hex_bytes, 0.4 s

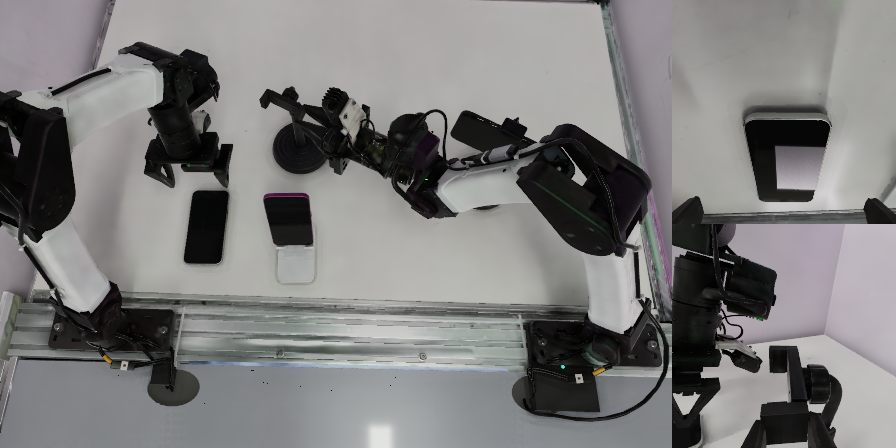R -52 697 461, -88 -1 47, 47 -7 88, 23. L -249 808 407, 3 97 -23, 100 -4 -4, 94. Camera 886, -1 93 37, 100 1 0

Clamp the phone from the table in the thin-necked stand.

800800800800800800DD27D87EC85F80D7DC7F3013
